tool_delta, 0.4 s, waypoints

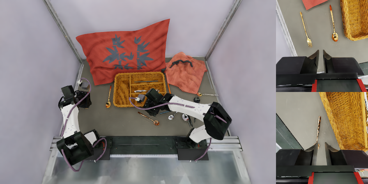R 55 880 351, -42 89 17, 42 2 91, 26. L -364 835 410, 15 77 62, 98 -2 -21, 15. Camera 963, -3 86 50, 100 4 0

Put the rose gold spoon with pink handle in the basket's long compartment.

R491483500494504509501 L501511490497510506501
